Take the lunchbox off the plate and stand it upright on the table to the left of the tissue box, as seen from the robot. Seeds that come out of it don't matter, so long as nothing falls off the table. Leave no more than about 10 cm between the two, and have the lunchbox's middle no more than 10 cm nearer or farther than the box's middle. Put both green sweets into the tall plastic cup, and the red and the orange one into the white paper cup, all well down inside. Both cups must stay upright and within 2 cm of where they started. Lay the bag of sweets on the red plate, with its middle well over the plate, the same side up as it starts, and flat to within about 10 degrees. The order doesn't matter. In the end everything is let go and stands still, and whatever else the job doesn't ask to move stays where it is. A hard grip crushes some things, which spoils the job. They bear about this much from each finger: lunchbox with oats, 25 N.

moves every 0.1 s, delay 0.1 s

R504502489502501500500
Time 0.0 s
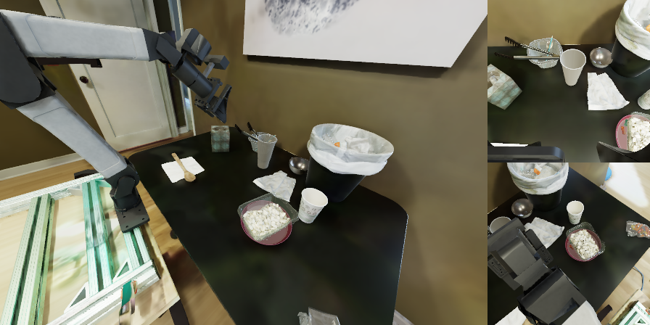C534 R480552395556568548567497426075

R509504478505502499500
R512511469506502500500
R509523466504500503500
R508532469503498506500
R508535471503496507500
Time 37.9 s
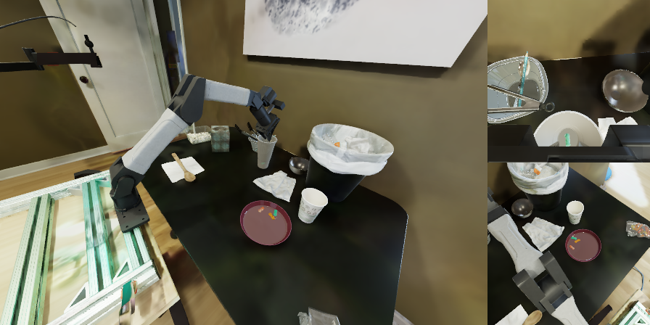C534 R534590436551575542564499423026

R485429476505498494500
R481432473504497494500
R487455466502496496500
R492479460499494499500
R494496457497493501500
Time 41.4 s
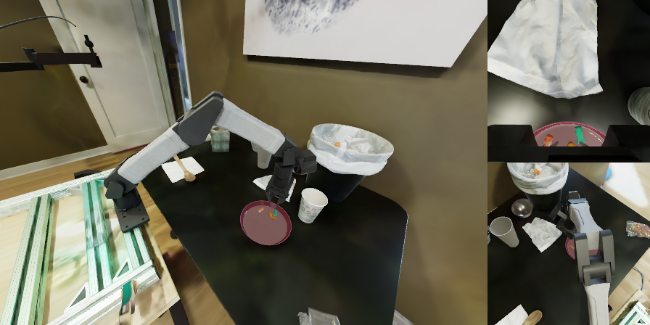C534 R534619357510596528589504454026

R510492495500498497500
R510491497500498496500
R510490497500499496500
R509491497500499496500
R509491497500499496500
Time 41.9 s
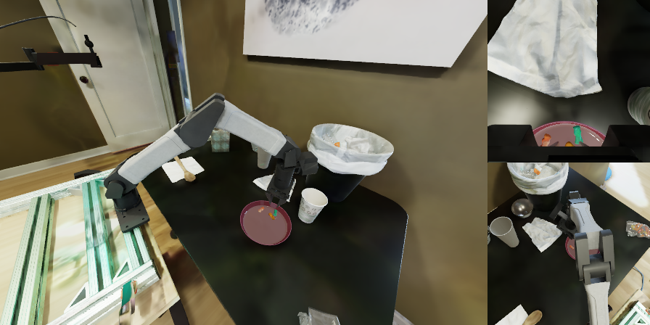C534 R535620357509596528589504455026

R508491497500499497500
R507492497
R504495498
hold
hold
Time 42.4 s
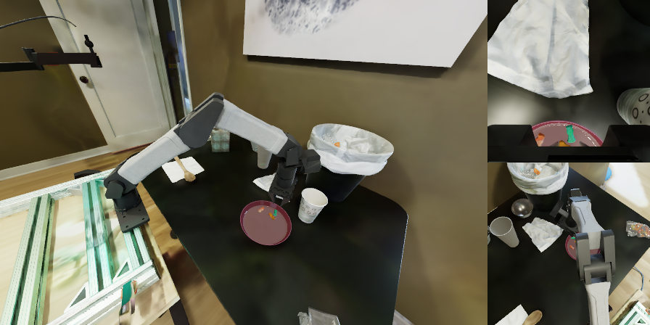C534 R538618356512595528590501456026

hold
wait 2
R500508498
R500515496
R500516495
R495521495
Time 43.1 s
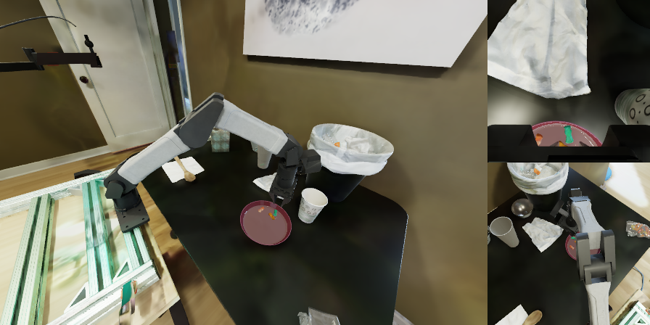C534 R539618355514595528590499456026

R492525496
R491523497500500503500
R490523498500500504500
R491522498500500504500
R492521499500500503500
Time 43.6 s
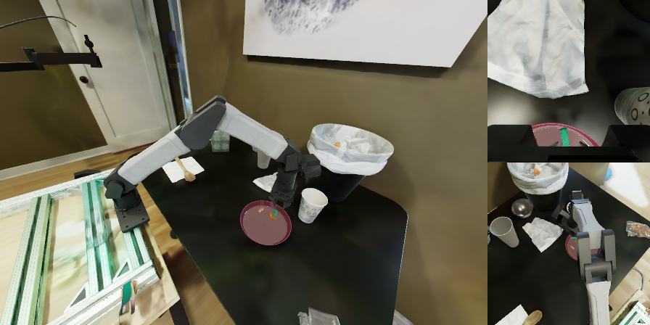C534 R539622354515595528590499456026

R491521499500500503500
R490521499500500504500
R490521499500500504500
R491519499500500504500
R491516499500500503500
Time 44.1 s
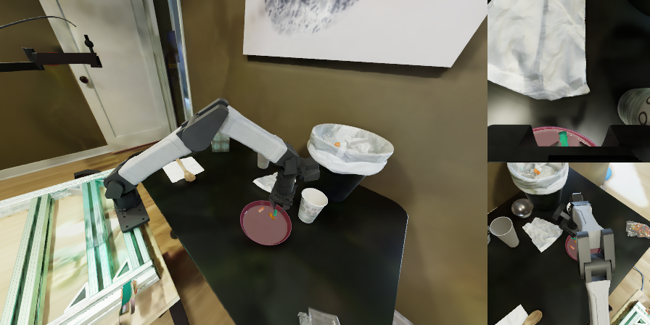C534 R539625354515595528590499456026

R491513499500500503500
R491512499500500503500
R492511499500500503500
R492511499500500503500
R493510499
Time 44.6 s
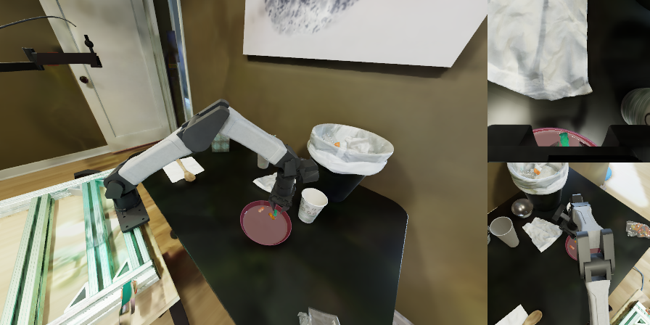C534 R539626354514595528590500456026

R495508499
R497504500
hold
hold
hold
